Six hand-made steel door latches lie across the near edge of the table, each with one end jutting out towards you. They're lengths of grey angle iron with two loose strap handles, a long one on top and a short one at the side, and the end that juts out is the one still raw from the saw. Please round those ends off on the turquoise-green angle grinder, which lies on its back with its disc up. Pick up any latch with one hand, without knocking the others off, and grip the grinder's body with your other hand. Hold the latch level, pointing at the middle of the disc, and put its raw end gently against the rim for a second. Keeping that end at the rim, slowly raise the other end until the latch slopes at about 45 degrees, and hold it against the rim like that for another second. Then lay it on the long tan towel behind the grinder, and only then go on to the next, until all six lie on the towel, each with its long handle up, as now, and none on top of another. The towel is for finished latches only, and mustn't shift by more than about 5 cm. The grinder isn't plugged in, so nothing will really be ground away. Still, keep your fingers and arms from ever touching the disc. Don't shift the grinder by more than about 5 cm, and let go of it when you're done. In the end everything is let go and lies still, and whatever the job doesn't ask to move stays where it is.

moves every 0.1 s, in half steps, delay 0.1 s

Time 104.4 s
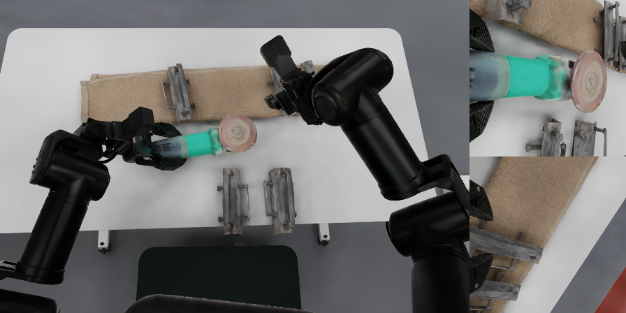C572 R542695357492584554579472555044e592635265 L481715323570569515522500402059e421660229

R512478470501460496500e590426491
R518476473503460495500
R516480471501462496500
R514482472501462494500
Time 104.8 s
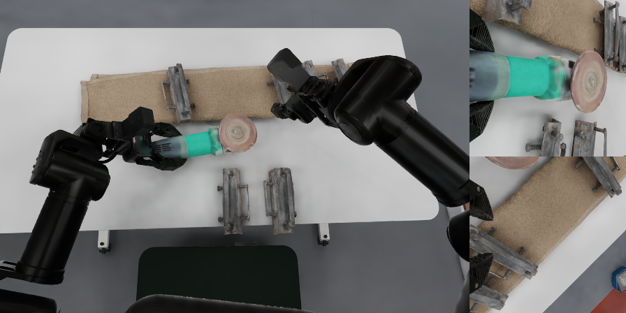C572 R542691349476584548557472577044e608622261 L481715323570569515522500402059e421660229

R510484472501462496500
R510488470499462496500
R512492470499462494500
R510492470501460494500
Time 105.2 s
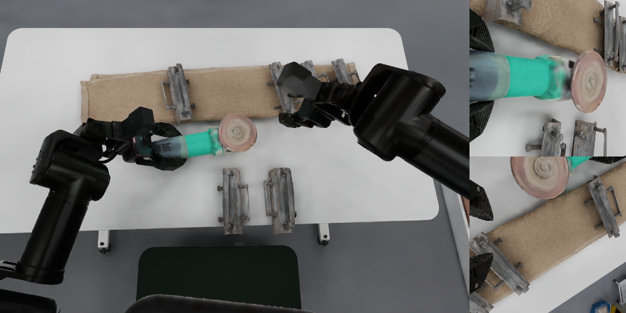C572 R543689343466585540535472589044e616614258 L481715323570569515522500402059e421660229

R510494468501460494500
R512498468501462494500
R510498468501462494500
R510500468499464494500
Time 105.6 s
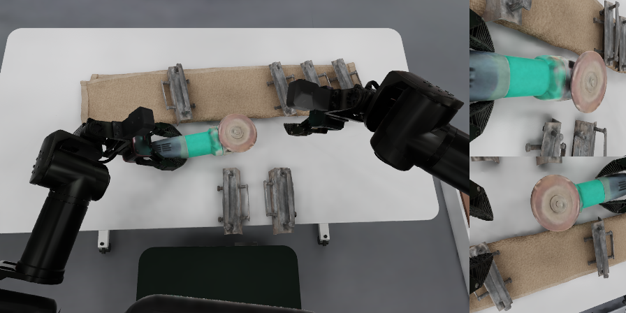C572 R543689336458586529506471595044e620609254 L481715323570569515522500402059e421660229

R510500470501464494500
R510500470501462494500
R512500470501462494500
R512498472503464493500
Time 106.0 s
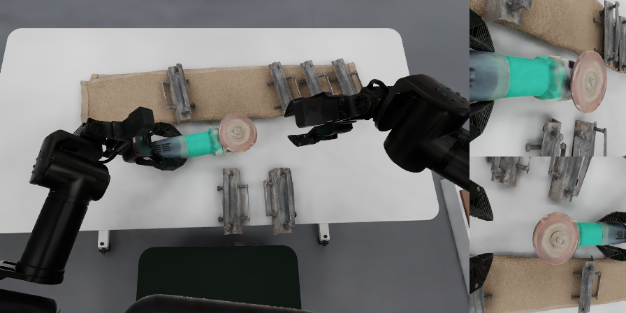C572 R544689328455588515475471592044e623608252 L481715323570569515522500402059e421660229

R510500472503464493500e503506492
R508500471501462494500e499508496
R506504469501462496500
R506504469502462498500
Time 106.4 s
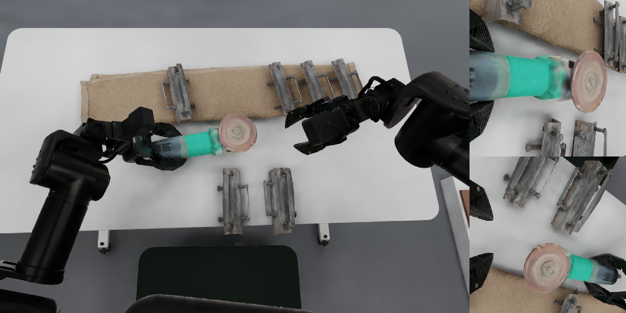C572 R544689322455589505452471582044e623608251 L481715323570569515522500402059e421660229

R508506471502462498500
R506506473502462498500
R504506473502462498500
R504508471500462500500
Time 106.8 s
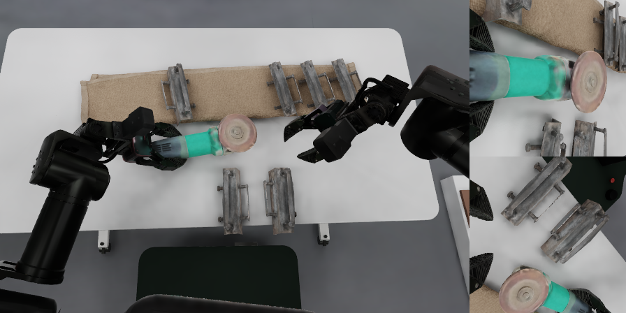C572 R545690314456590493430471565044e621609253 L481715323570569515522500402059e421660229

R506510473500462500500
R506512473500462500500
R504512473498462500500
R504514473498462500500
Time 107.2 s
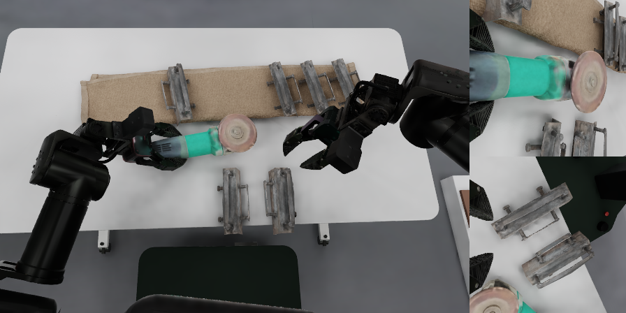C572 R546692307459589480414470543044e617611258 L481715323570569515522500402059e421660229

R502514473498462500500
R502514473496462501500e462526530
R502508488498478500500e474520518
R498510488498482500500
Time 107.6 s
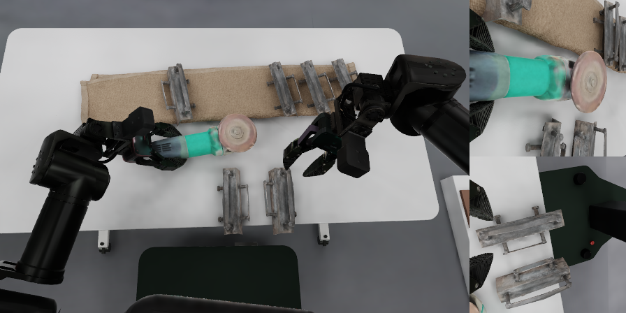C572 R547695302465588469407471522044e611614263 L481715323570569515522500402059e421660229

R501510482498476500500
R499510482498476500500
R501504494500488498500
R501504496500490498500
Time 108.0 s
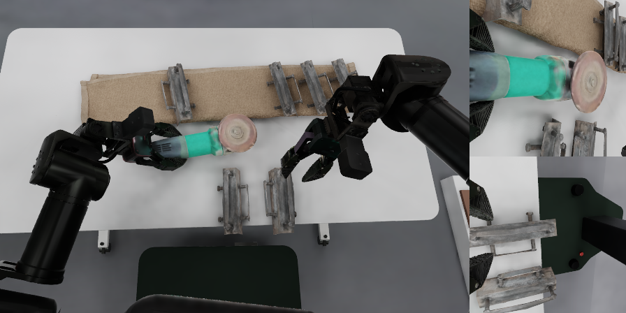C572 R547696299470588463405471509044e607616266 L481715323570569515522500402059e421660229

R503504492498486500500
R503506490498484500500
R501506490500484500500
R501504492500484500500
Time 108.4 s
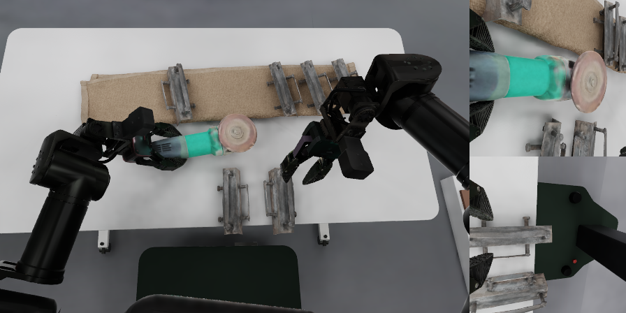C572 R547698296474587459405470497044e604617269 L481715323570569515522500402059e421660229

R502502498500492498500
hold
hold
hold
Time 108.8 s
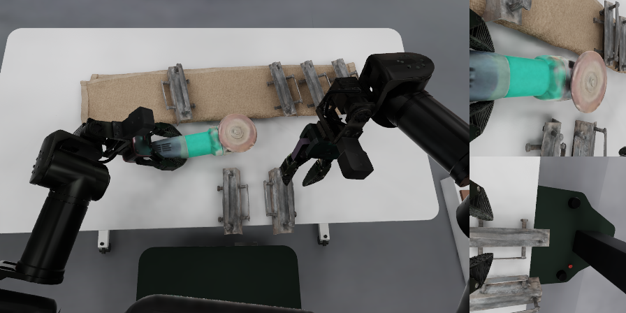C572 R547698296475587458404471496044e602617269 L481715323570569515522500402059e421660229

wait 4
R497512492
R492526487
R489542477
R486546476
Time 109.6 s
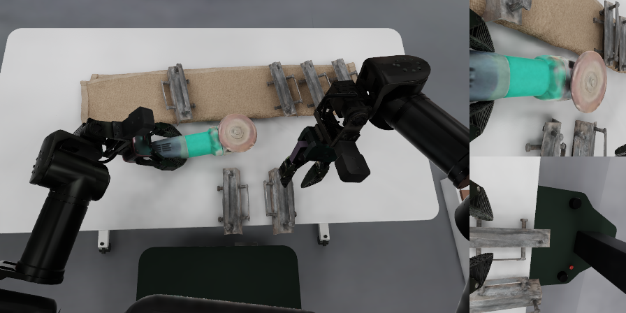C572 R546703294476588459404472495044e602620269 L481715323570569515522500402059e421660229

R489532481
R490526483
R490528485
R492528483
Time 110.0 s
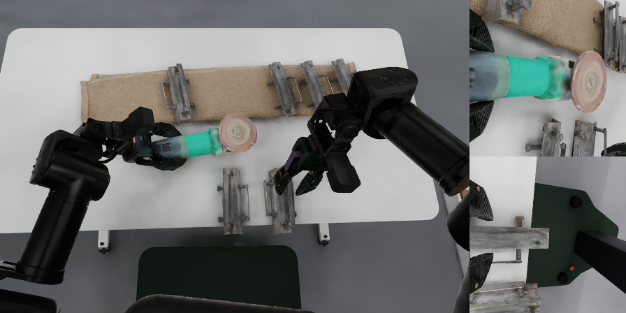C572 R545708291476588459404472495044e602623267 L481715323570569515522500402059e421660229

R494518489
R495516491
R493516493
R493516491
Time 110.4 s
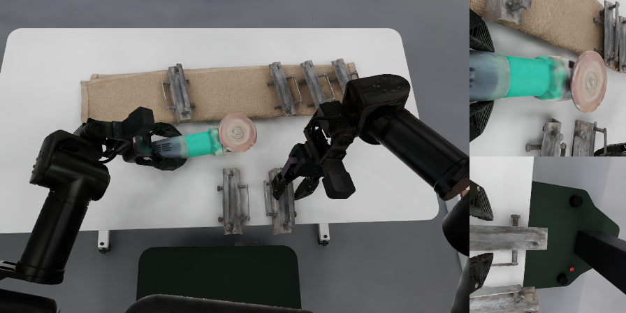C572 R544712289476588458404471495044e601625266 L481715323570569515522500402059e421660229

R495514493
R497514492
R495514493
R495510495
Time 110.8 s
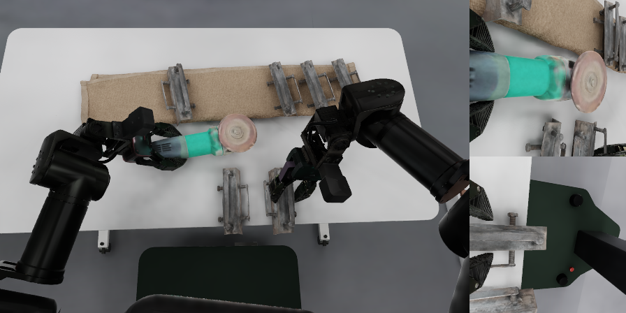C572 R543714288476588458404471495044e601626266 L481715323570569515522500402059e421660229

R497506496498502500460
R500502498500502500460
R500502500500500500464
R500502498500500502466
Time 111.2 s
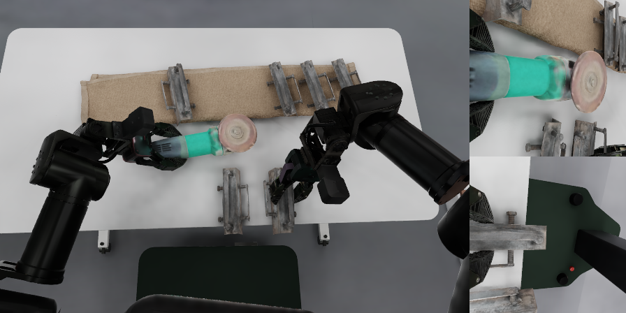C572 R542715288476588458404471496034e600627266 L481715323570569515522500402059e421660229

R500502500500500500466
R502502500500500500466
hold
hold
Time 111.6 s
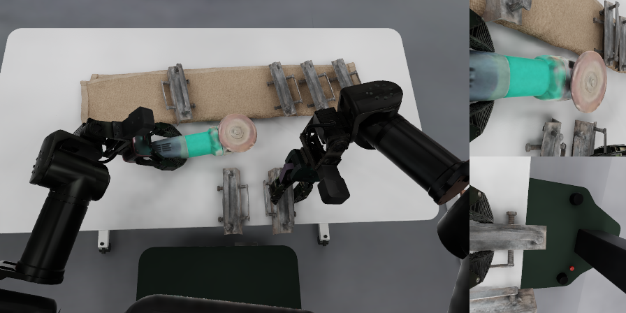C572 R542715288475588459404471495034e600627266 L481715323570569515522500402059e421660229

hold
hold
R502484500
R502468500
R499444510500508502490
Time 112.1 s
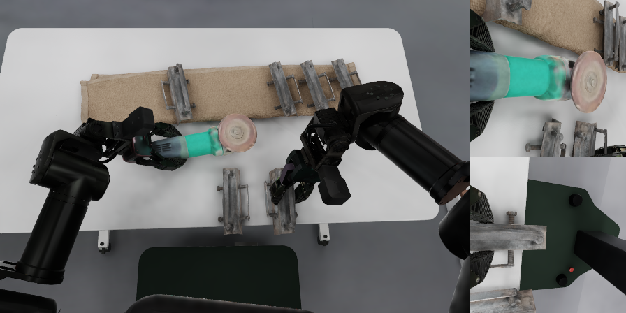C572 R543713287476588458404472496034e602625265 L481715323570569515522500402059e421660229

R497432525500516502490
R505444538500526502490
R507460548502532502490
R510474553502536502490
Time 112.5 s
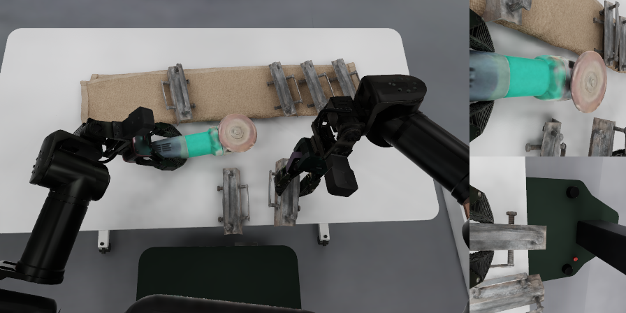C572 R545704293470588462405473513034e608621263 L481715323570569515522500402059e421660229

R506476554503536504490
R507480551502538502490
R505482550500538502490
R505484548501536504490
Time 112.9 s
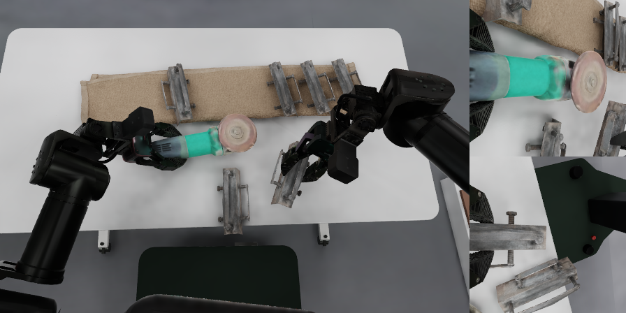C572 R547701305460588474413472541034e613618259 L481715323570569515522500402059e421660229

R505486550503536504490
R507486550502536502490
R507484550500536502490
R505482550501536504490e514502482
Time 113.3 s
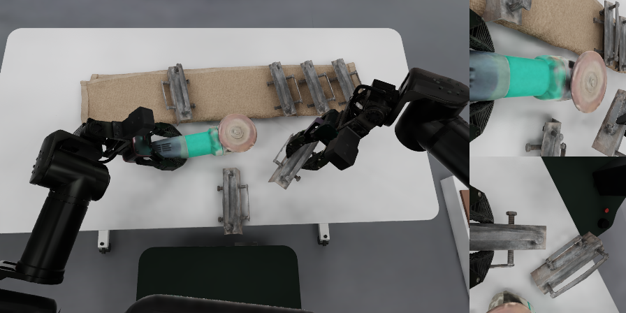C572 R550700315455588486427472562034e616617256 L481715323570569515522500402059e421660229

R505482550503536504490e511504480
R503484548503536504490
R503486546500536502490
R503484546500536502490
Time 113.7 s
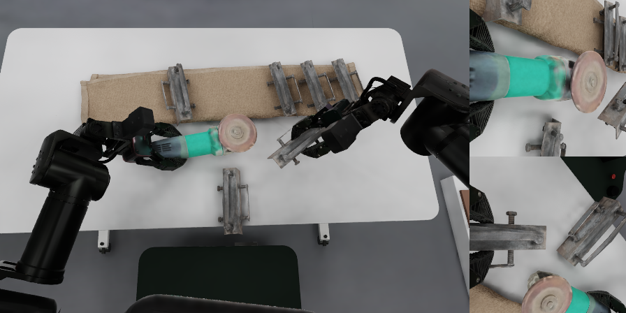C572 R552699325453588499446472580034e618617253 L481715323570569515522500402059e421660229

R500484544503534504490
R498486527503520504490
R495490523500518502490
R492490529500524502490
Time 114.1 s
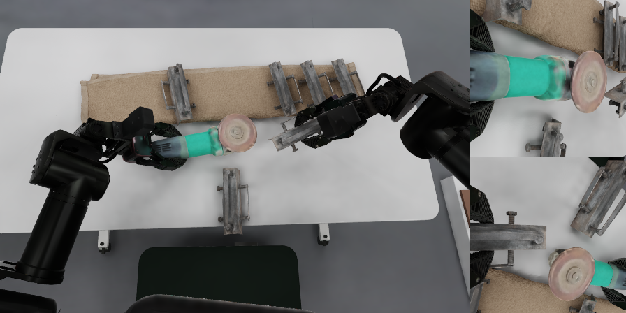C572 R553699330453588507460472587034e619617252 L481715323570569515522500402059e421660229

R490488526502522502490
R482490513503516504490
R478494505503512504490
R478496501502510502490
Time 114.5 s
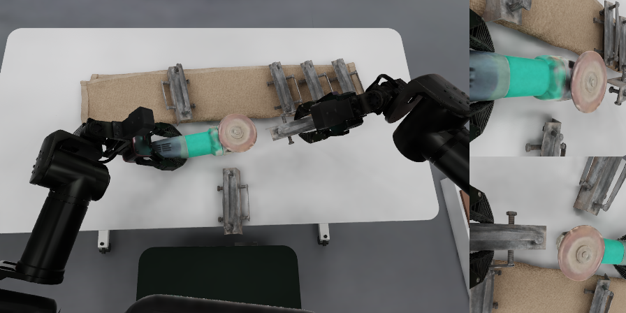C572 R551699334454588514473471592034e619617251 L481715323570569515522500402059e421660229

R478496501500510502490
R480496503500510502490
R478496505502510502490
R482492503502506502490
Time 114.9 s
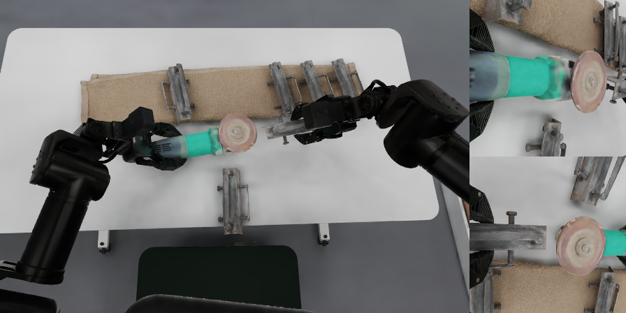C572 R549700334456588518480472594034e619618251 L481715323570569515522500402059e421660229

R486490500
R492490503
R493490505
R493490505
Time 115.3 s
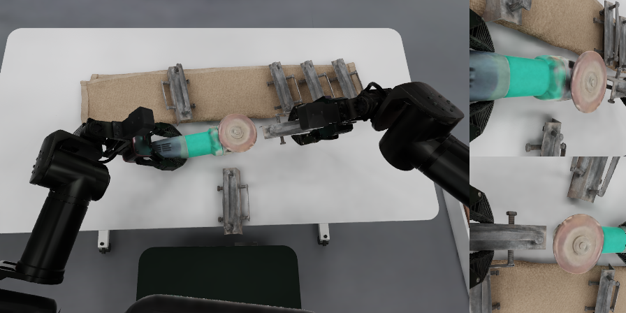C572 R548700334456588518481472594034e619618251 L481715323570569515522500402059e421660229

R495490505
R494492503
R496494503
R498496502
hold
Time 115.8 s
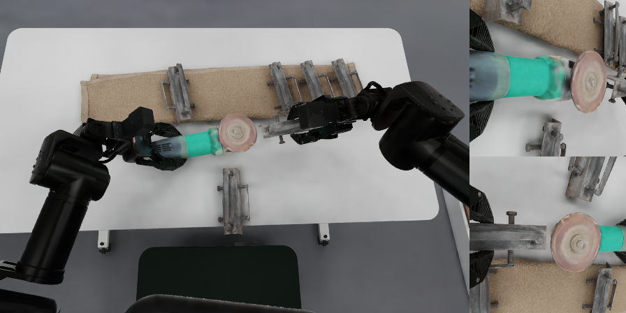C572 R547699334456588518481471594034e619618251 L481715323570569515522500402059e421660229

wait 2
R494500499
R488500498
R483500496
R490500497
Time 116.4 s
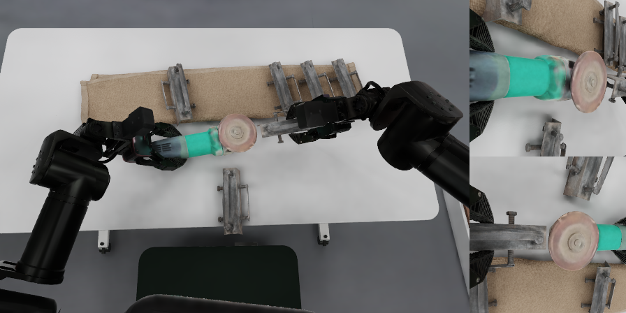C572 R545698334456588518481471594034e619618251 L481715323570569515522500402059e421660229

R492502497
R492502497
R489502495
R492502497
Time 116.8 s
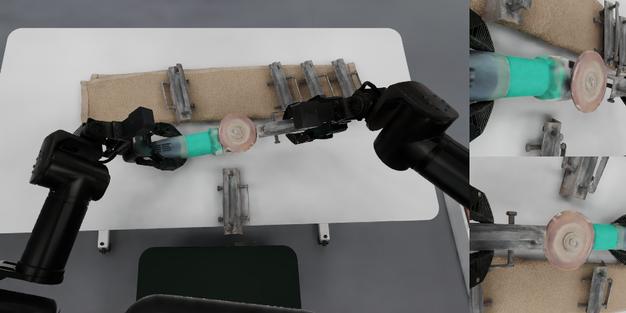C572 R544698334456588519482471594034e618618252 L481715323570569515522500402059e421660229

R493502497
R495502495
R495504495
R495504495
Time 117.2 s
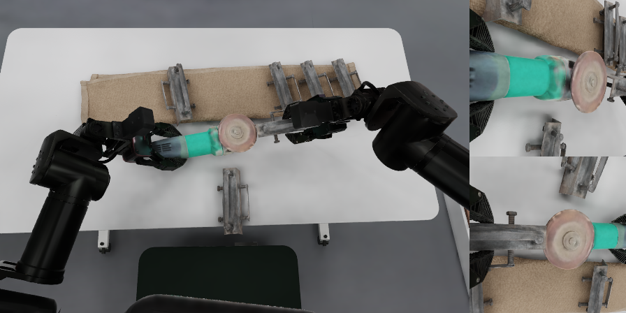C572 R544698334456588519482470594034e618619252 L481715323570569515522500402059e421660229

R495502495
R495502495
R495502495
R495502497
R495502497
R495502497
R495502497
R495502497
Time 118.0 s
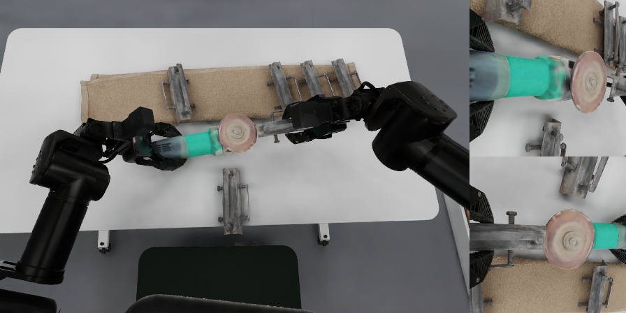C572 R544698334456588519482470594034e618619252 L481715323570569515522500402059e421660229

R495502497
R495502495
R495502495
R495502497
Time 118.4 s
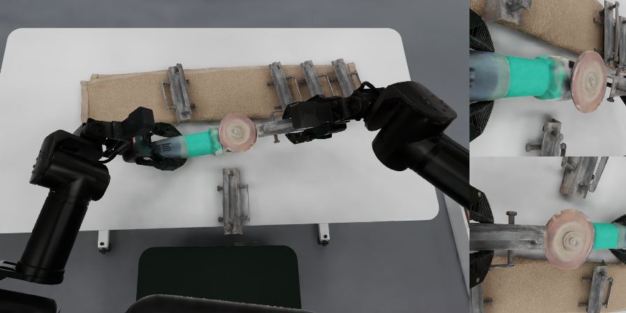C572 R544698334456588519482470594034e618619252 L481715323570569515522500402059e421660229

R495502497
R495502495
R495502495
R495500497500498498490
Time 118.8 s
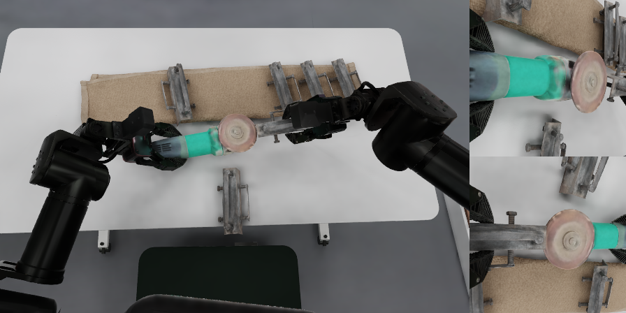C572 R544698334456588519482470594034e618618252 L481715323570569515522500402059e421660229

R497498496501498496490
R497492496502498488490
R497488494502498484490
R494484499503500481490
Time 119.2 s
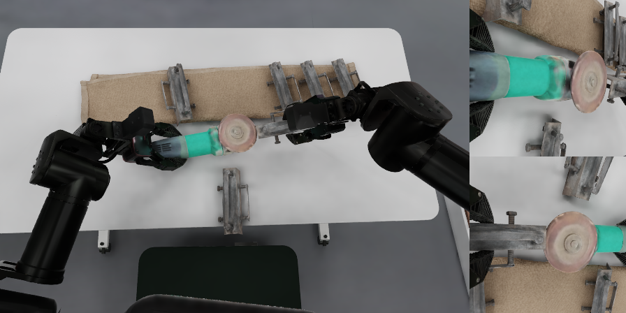C572 R545697333465592520478471593034e617618254 L481715323570569515522500402059e421660229

R492482501505500479490
R492480501505498479490
R492480499505498479490
R490482499505498479490
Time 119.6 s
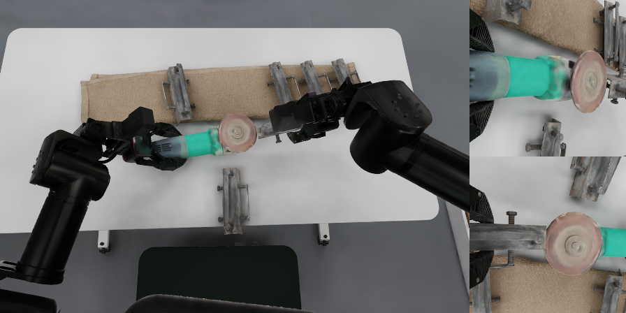C572 R544694333478595523475472593034e615617258 L481715323570569515522500402059e421660229

R490482501505498479490
R488482502505498479490
R488482500505498479490
R488482500505498479490
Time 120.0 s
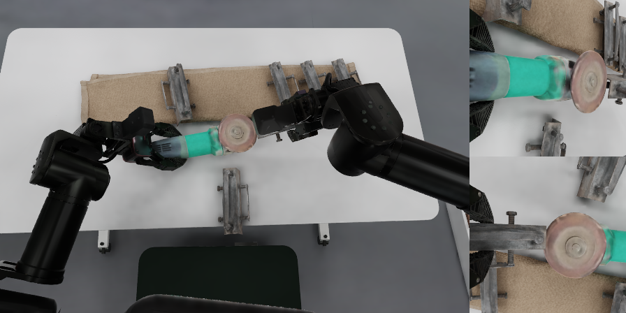C572 R544691333493596526470474592034e609616264 L481715323570569515522500402059e421660229

R488484500505498477490
R486484500505498477490
R486484500505498479490
R486486500505498479490
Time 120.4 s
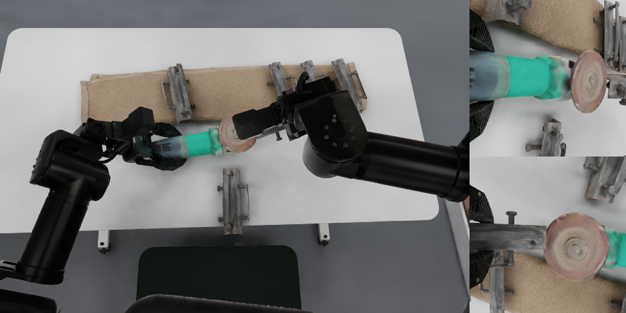C572 R543688333509595529466476591034e602613271 L481715323570569515522500402059e421660229

R488486500505498477490
R488488500505498479490
R488490500503498479490
R490492499502500486490
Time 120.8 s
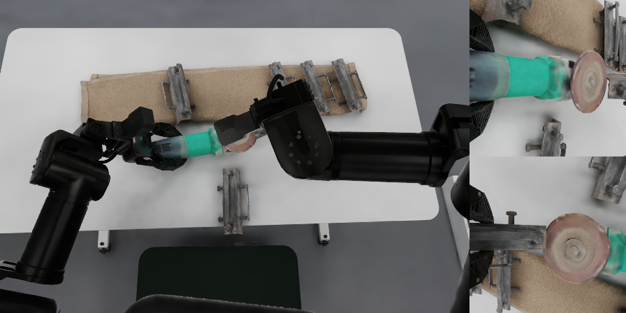C572 R541685333523592531462479590034e594610277 L481715323570569515522500402059e421660229

R492496499503500490490
R494500499
R496500501
hold
